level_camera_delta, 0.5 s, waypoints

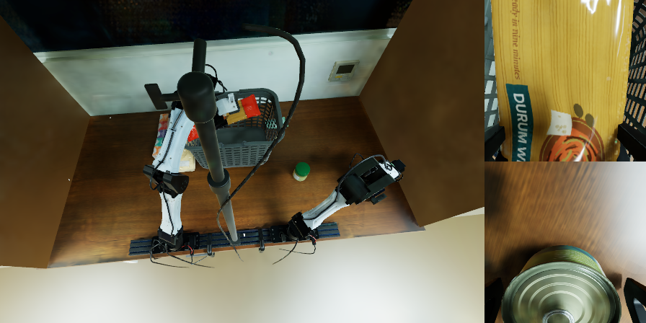R 561 994 375, 12 99 7, 48 1 -87, 104. L -90 686 567, 33 85 42, 35 30 -89, 72. Camera 1014, -1 88 47, 100 1 0

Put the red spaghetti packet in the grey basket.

R500500500500500500501 L539604528478531490478
